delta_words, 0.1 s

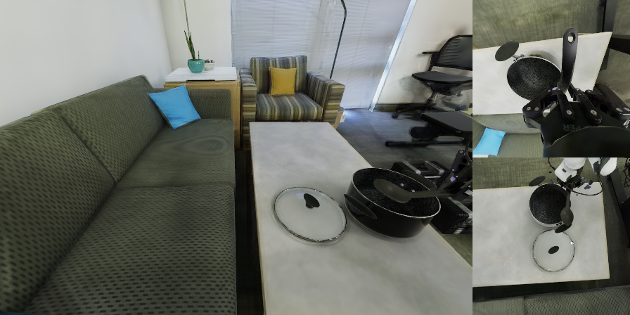R 537 328 343, -26 96 5, -15 1 -99, 23. Camera 521, 0 54 84, 100 1 0

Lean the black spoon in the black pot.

R right 37 up 36 away 53 tipnear 2 cw 1 tipright 3 close 23
